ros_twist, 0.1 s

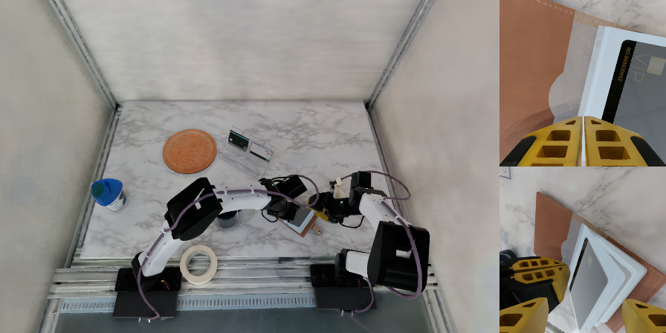R 211 -233 61, 24 62 -74, -24 -70 -67, 49. L 212 -151 15, 9 -36 -93, -42 -86 29, 0. Camera -160 16 970, 51 -3 -86, -2 -100 2

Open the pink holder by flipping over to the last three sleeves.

right_twist: {linear: {x: 0.015, y: 0.019, z: -0.008}, angular: {x: 0.00, y: 0.00, z: 0.00}}
right_gripper: {position: 0.050}
left_twist: {linear: {x: 0.000, y: 0.000, z: 0.000}, angular: {x: 0.00, y: 0.00, z: 0.00}}
left_gripper: {position: 0.000}
